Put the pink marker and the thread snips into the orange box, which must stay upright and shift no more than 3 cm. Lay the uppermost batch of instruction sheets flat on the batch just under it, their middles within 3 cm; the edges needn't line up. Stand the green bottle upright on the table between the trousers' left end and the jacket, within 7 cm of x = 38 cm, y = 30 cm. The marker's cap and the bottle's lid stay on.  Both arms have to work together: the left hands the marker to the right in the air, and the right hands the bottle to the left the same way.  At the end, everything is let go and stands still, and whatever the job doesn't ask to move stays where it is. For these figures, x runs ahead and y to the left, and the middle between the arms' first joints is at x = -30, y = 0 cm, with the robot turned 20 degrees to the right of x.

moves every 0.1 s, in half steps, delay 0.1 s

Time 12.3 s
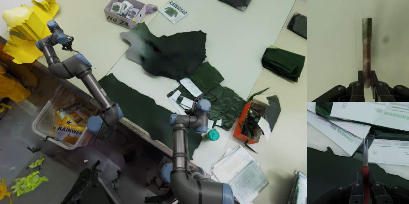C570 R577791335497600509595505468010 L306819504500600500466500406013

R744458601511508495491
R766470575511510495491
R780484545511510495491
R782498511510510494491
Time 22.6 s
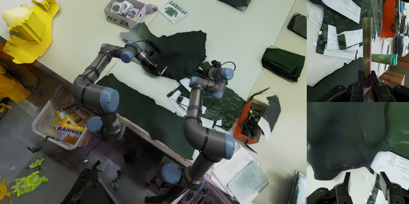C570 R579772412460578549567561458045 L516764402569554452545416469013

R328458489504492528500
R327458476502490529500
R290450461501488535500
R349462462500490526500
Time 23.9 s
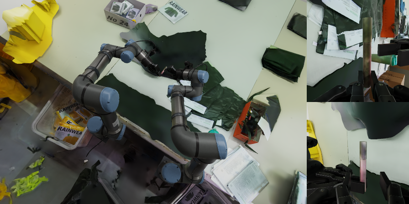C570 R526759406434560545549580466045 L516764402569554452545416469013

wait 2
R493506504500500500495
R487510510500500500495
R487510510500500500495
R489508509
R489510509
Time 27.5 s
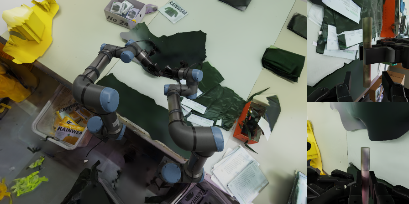C570 R520764411434560545549580466014 L516764402569554452545416469054

R502494499 L500500500500500500528
R502490499 L500500500500500500516
R502490499
R502490499
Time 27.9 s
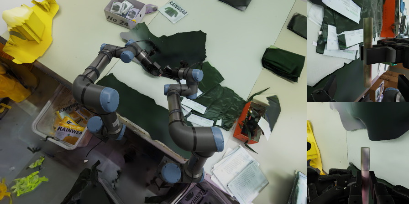C570 R520764411434560545549580465014 L516764402569554452545416469088

R502490499
R502488499
R502490499
R502490499
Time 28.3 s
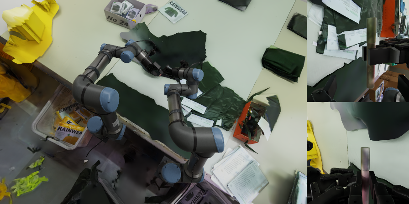C570 R520763411434560545549580465014 L516764402569554452545416469088

R502490499
R502490499
R502492499
R500494500
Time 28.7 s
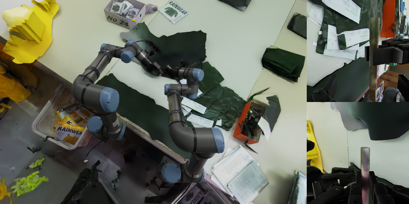C570 R520762411434560545549580465014 L516764402569554452545416469088

R500496500
R500496500
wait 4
R513502506501502497490
R549510519502504492490
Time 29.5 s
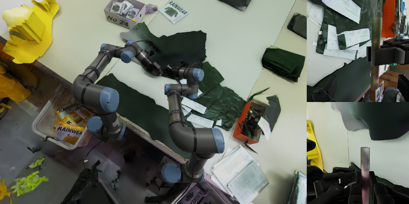C570 R520761411434560545549580466014 L516764402569554452545416469088

R602524535501508483490
R659540547500510474490
R710550546498512466490
R760560536495514458490
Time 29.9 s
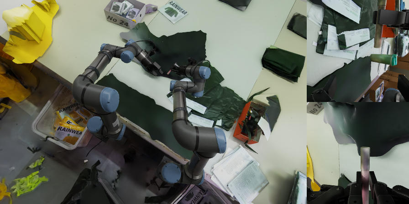C570 R541765417444567549557574464014 L516764402569554452545416469088

R798566513490512454490
R698546500491508470490
R712548477489504471490
R756554447483504466490
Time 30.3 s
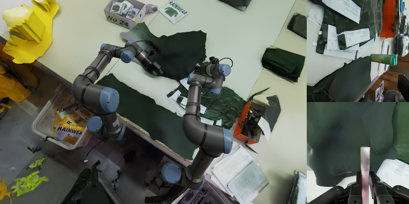C570 R586774420465580549570557457014 L516764402569554452545416469088

R726548451487502471490
R719546425480500472490
R747550386473498472490
R717542398478500476490
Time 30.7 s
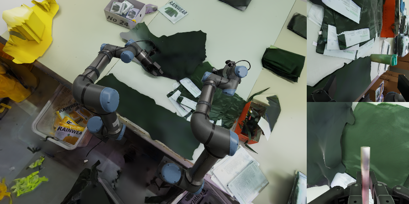C570 R629782409482590540579538452014 L516764402569554452545416469088

R695540379476496480490
R708540345472494482490
R683534363474494485490
R652532361475494490490
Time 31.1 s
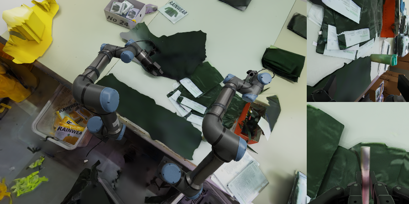C570 R670788383495597525584517449014 L516764402569554452545416469088

R649530342473492491490
R682532293466490491490
R636524321472490496490
R594518364478492499490
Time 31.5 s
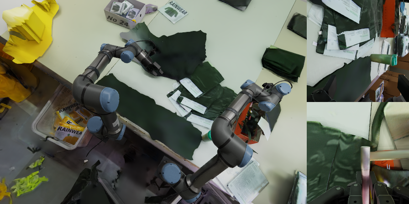C570 R698793353500600507588504452014 L516764402569554452545416469088

R553514415488496500490
R522510463494498501490
R504508491
R499508498
